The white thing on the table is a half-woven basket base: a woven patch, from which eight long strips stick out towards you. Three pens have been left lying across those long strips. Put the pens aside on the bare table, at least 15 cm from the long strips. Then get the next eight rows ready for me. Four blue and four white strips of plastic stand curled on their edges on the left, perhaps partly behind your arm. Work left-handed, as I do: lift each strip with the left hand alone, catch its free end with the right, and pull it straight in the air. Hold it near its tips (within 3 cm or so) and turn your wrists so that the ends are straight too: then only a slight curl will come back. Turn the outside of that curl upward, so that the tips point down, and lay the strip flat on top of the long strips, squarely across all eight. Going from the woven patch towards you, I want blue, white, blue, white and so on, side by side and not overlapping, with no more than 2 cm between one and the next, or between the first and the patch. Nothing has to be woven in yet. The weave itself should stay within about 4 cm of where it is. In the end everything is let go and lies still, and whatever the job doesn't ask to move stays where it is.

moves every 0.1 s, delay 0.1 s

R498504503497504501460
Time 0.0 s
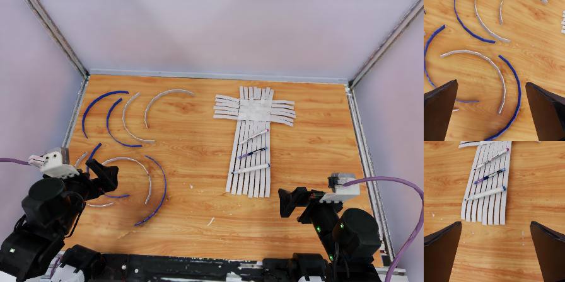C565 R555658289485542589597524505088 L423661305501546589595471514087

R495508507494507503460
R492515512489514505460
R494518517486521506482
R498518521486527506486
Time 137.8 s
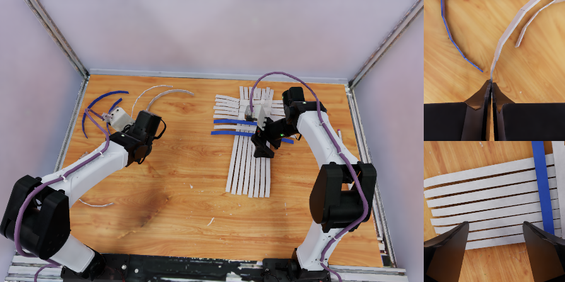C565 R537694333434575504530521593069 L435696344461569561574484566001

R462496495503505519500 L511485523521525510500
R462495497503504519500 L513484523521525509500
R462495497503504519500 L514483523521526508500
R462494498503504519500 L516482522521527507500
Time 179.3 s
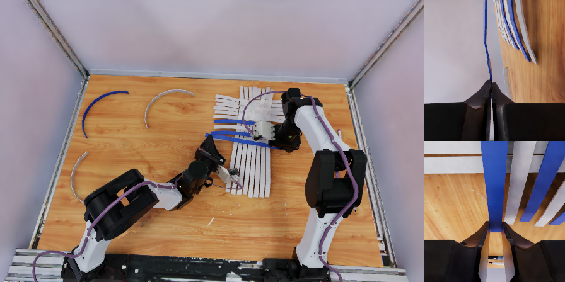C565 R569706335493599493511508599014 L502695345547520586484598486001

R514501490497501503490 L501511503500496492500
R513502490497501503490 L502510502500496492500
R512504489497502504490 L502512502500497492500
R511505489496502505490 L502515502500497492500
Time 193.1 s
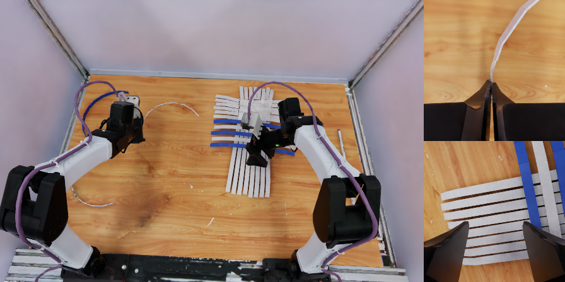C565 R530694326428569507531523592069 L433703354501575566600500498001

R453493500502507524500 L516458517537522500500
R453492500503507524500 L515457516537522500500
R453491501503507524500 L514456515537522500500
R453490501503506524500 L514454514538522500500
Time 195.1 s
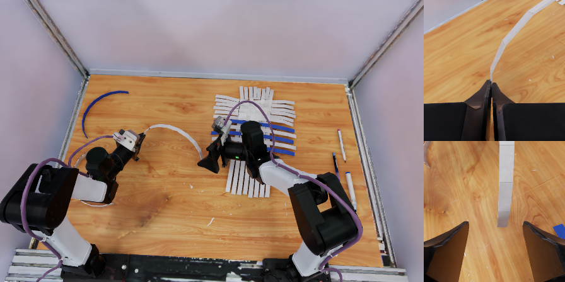C565 R491692326408531524535536586069 L440695349550513586583523449001

R494505506503500502500 L502483503508502501500
R494506506502500502500 L502485503507502501500
R494506505 L501487503506502500500
R495506505 L501490503504501500500
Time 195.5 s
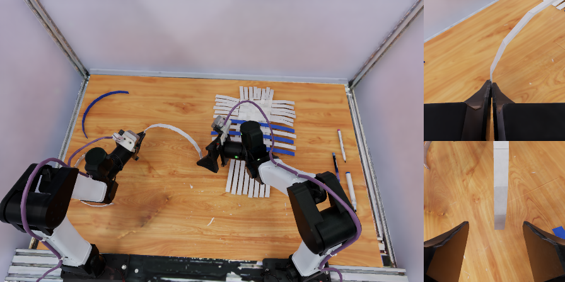C565 R491693327408531524535536586069 L441693350551510586582525448001

R496501503503500501500 L500493502503500500500
R497497503503500501500 L500496502
R498496502 L500497502
R500498501 L500498501
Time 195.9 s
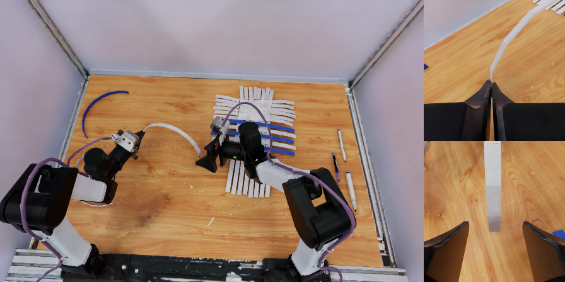C565 R490694327408529524534536587069 L441691350551507585582527449001

hold
hold
hold
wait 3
R499503498500500500460
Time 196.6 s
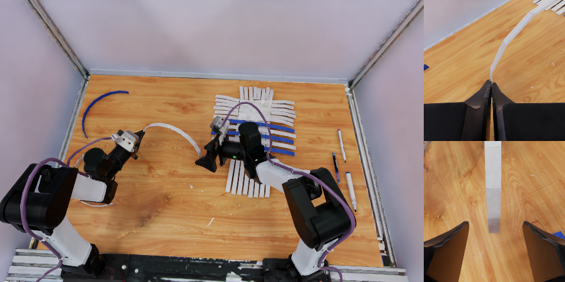C565 R490694328408529525534535587069 L441691350551507585582527449001

R497507496500500500460
R497507496500500500460
R497507495500500500468
R499508495499500499473
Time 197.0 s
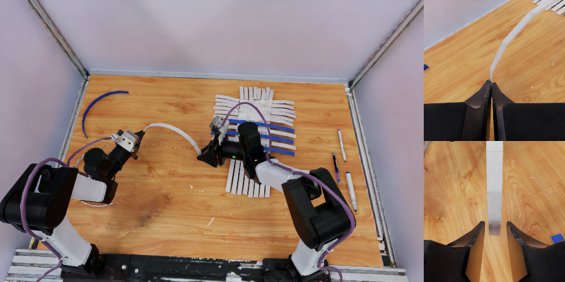C565 R489693328407528525534533588014 L441691350551507585582527449001

R501509495498500499486
R501509494498499499486
R500509494498499499486
R501509494
R501508494
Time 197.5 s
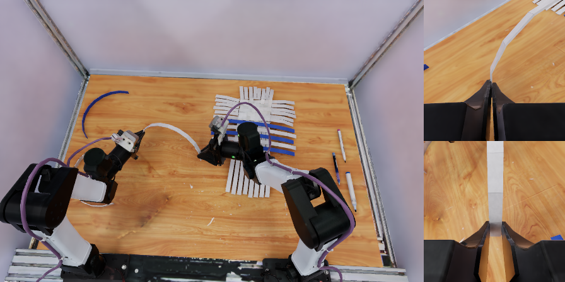C565 R489694328408528526535534588014 L441691350551507585582527449001

R513507494497497495490 L502499502503501504500
R525504494496495490490 L504499503506502508500
R538503494496492484490 L506499503509502514500
R547496495496489481490 L507500503512502518500
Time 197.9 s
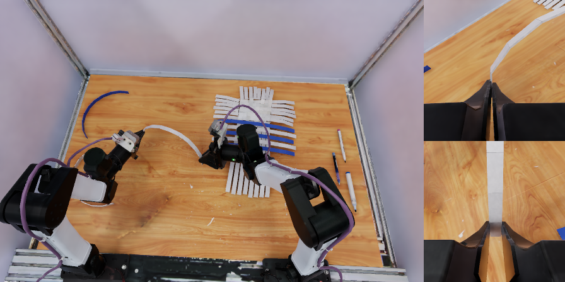C565 R491698325409535521534535587014 L441691350552507585580531449001

R553489499497489479490 L508501503513501521500
R557491496495490476490 L507502503514500522500
R559498490492490473490 L507502504514499524500
R563503485490491471490 L505503504514497524500
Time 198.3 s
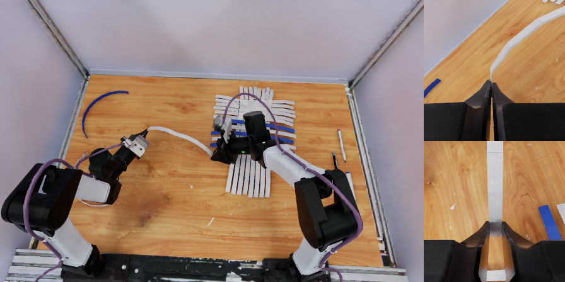C565 R501696327414550511529529591014 L445690350554507584571550450001

R565506484489491469490 L503502504514495525500
R567510482488491468490 L500503504513493526500
R569513481487491466490 L498504504513491526500
R572512480487492465490 L495505505512489527500
